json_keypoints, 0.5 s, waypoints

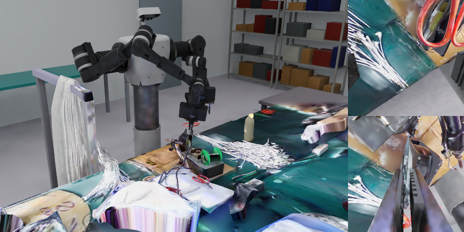R 440 -32 197, -24 9 -97, -75 -66 12, 5. L 405 86 253, -1 1 -100, -65 -76 0, 80. Camera 1668 -1248 894, -70 62 -34, 66 75 0
{"right": {"points": [468.7, -43.3, 313.3, 449.6, -24.1, 195.7, 430.7, -40.8, 198.8]}, "left": {"points": [405.7, 84.6, 373.0, 372.7, 47.3, 252.9, 437.3, 123.7, 253.1]}}

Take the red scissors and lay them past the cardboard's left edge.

{"right": {"points": [465.9, -28.3, 312.4, 446.3, -10.9, 194.9, 431.1, -23.6, 197.2]}, "left": {"points": [392.2, 44.5, 369.3, 356.0, 9.9, 249.4, 427.4, 79.8, 249.3]}}
